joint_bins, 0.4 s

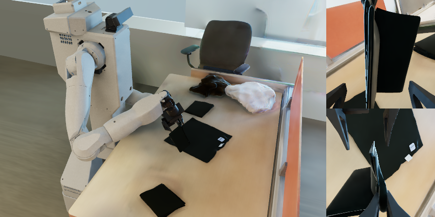R joints -30 -49 38 121 21 -8 77, 487 -112 264, 21 46 -86, 70 55 46, 9. L joints -19 4 -16 -112 -19 -7 29, 459 -47 165, 68 -73 -1, -69 -64 -34, 77. Camera 862 -1466 1298, -27 78 -56, 95 32 0

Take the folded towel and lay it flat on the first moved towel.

128 128 128 128 128 128 128 0 135 130 123 133 129 130 123 201
